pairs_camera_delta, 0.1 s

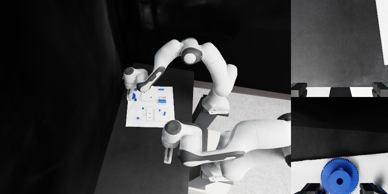R -116 -32 1480, 0 53 85, 12 -84 52, 47. L 130 280 999, 4 53 85, 18 -84 52, 78. Camera 1298, 0 -53 -85

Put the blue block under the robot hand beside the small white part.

R: position x=+2 y=+8 z=+12 rotation rx=+0.1 ry=+0.0 rz=+0.1 grip=+1
